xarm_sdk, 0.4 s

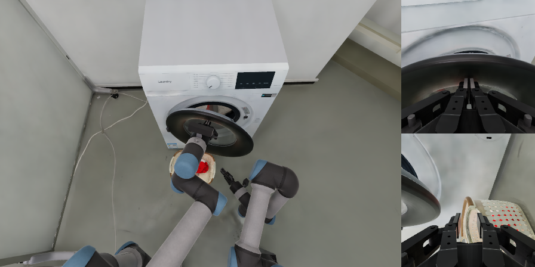R 530 -100 171, 83 54 -17, -14 -10 -98, 25. L 626 13 673, 81 -31 -50, -36 -93 0, 1. Camera 224 58 1468, 41 -1 -91, -4 -100 0
right.set_servo_cartesian([529.6, -100.1, 171.0, -99.9, -0.5, -56.9])
right.set_gripper_position(255)
left.set_servo_cartesian([626.2, 12.8, 672.9, 180.0, -60.1, -21.0])
left.set_gripper_position(12)

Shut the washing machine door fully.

right.set_servo_cartesian([529.5, -99.9, 171.2, -99.9, -0.4, -56.9])
left.set_servo_cartesian([650.5, 0.2, 672.3, 180.2, -60.1, -17.7])
left.set_gripper_position(4)
